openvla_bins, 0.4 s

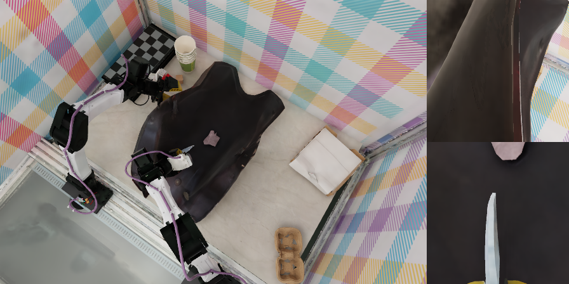R -130 48 1220, 48 -41 78, 40 89 22, 7. L -145 -188 1241, 88 16 45, 46 -55 -69, 60. Camera 1293, 0 -29 -96

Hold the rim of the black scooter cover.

128 128 128 128 128 129 0 128 128 128 127 128 128 165
